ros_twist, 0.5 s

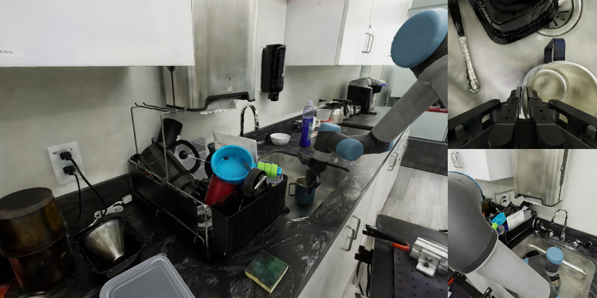R 603 -199 -63, 13 12 -98, 64 -77 -1, 7. Camera 279 684 453, 65 -68 -35, -73 -69 -1

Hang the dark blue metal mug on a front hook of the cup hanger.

twist: {linear: {x: 0.000, y: 0.021, z: 0.196}, angular: {x: 0.02, y: -0.02, z: 0.08}}
gripper: {position: 0.000}
